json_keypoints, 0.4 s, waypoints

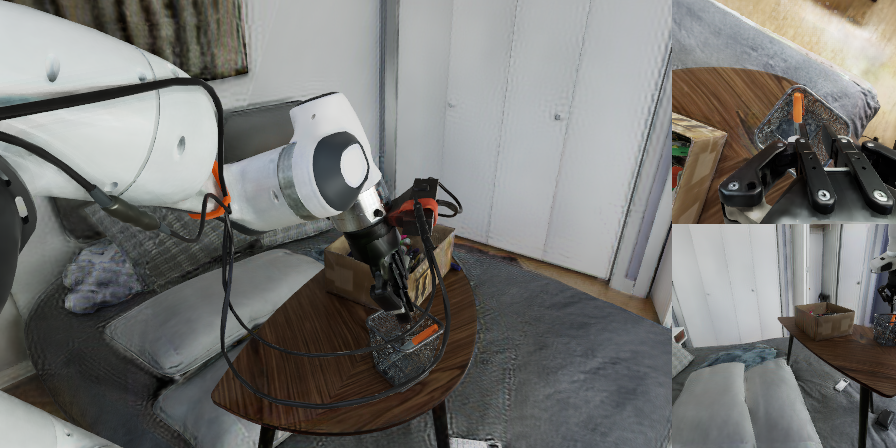R 449 -93 142, 14 -35 -93, -93 -35 -1, 22. Camera -56 -337 581, 72 53 -46, 58 -81 -3
{"arm": {"points": [431.6, -50.9, 253.7, 468.6, -85.1, 142.7, 429.0, -100.1, 142.3]}}

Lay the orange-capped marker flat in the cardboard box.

{"arm": {"points": [447.1, -57.7, 202.5, 485.2, -90.2, 91.5, 446.9, -107.5, 91.3]}}
